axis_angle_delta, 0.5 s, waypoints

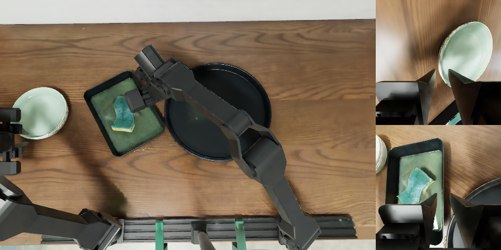R 400 156 80, 23 40 -89, 51 -82 -24, 23. L 263 537 67, 37 -1 -93, 93 -3 37, 24. Camera 63 34 781, 33 1 -95, 0 -100 0

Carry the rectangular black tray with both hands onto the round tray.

right position: 0.0 0.0 0.0; gripper: 2.4
left position: 1.6 -11.0 3.7; rotation: 0.19 0.06 -0.98 30.2; gripper: 2.5
